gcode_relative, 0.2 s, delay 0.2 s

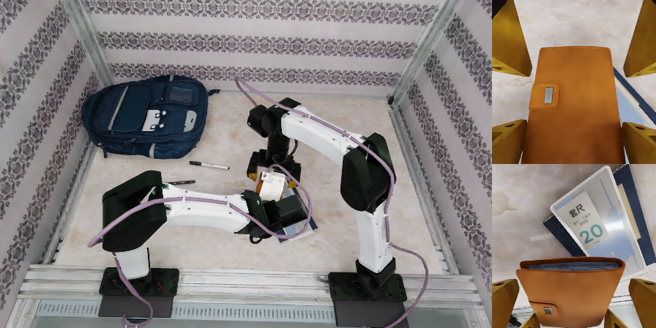R 268 -49 113, -18 2 -98, -20 -98 2, 92. L 209 -36 109, 72 -14 -68, -20 -98 -1, 75. Camera -190 41 870, 56 -1 -83, 1 -100 3

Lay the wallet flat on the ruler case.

T1 G91 G1 X0.0 Y0.0 Z0.0 A0.0 B0.0 C0.0 S92.6
T2 G91 G1 X0.0 Y0.0 Z0.0 A0.0 B0.0 C0.0 S59.5
